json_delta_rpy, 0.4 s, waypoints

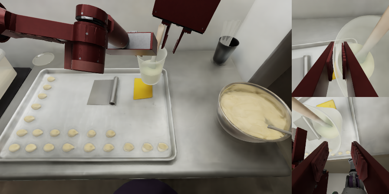R 591 -77 251, -22 25 -94, -35 -92 -16, 33. L 619 29 202, 64 -22 -73, -18 -97 13, 8. Base. Head 0 54. Camera 182 1 534, 58 0 -82, 0 -100 0

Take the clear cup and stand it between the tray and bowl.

{"right": {"position": {"x": -8.3, "y": 11.4, "z": -49.3}, "rotation": {"roll": 0.1, "pitch": 0.0, "yaw": 0.0}, "grip": 0.35}, "left": {"position": {"x": -0.8, "y": -2.2, "z": 0.4}, "rotation": {"roll": -0.1, "pitch": 0.0, "yaw": 0.0}, "grip": 0.04}}
